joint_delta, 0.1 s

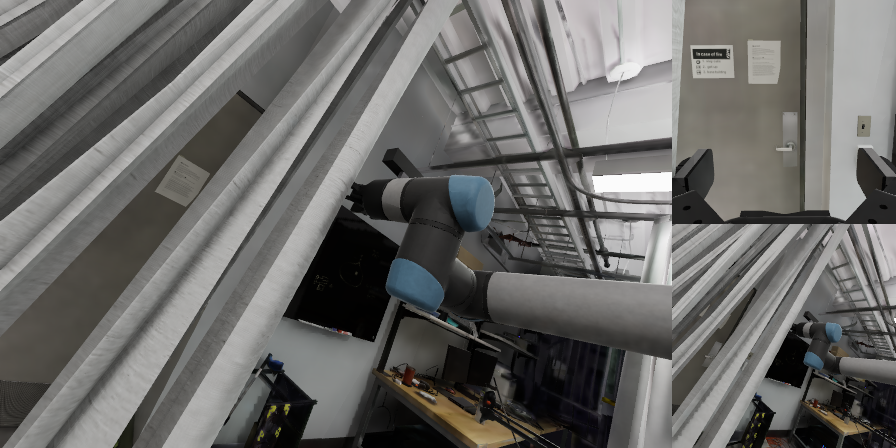R joints -194 -85 94 -189 -87 0, 684 -20 659, 98 -20 1, -20 -98 0, 85. Camera 305 380 486, 66 -73 20, -73 -55 41

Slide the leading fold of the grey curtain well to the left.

R521504495503482498500
